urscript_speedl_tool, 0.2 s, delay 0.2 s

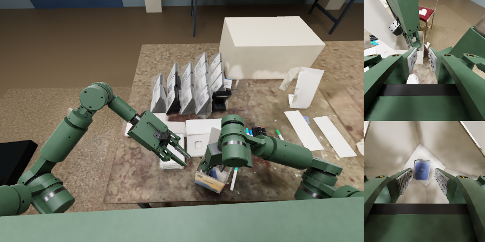R 128 706 257, 1 100 1, 97 -1 23, 51. L 3 578 252, 68 67 -30, -39 -1 -92, 26. Base. Head -2 54. Camera 789, -1 81 59, 100 1 0

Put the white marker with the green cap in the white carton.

speedl(in_tool([0.002, 0.004, -0.055, 0.00, 0.00, 0.00]), a=5) # right
rq_move(106) # right
speedl(in_tool([0.000, 0.000, 0.000, 0.00, 0.00, 0.00]), a=5) # left
rq_move(176) # left
set_base([0.000, 0.000, 0.00])
set_head([0.00, 0.00])
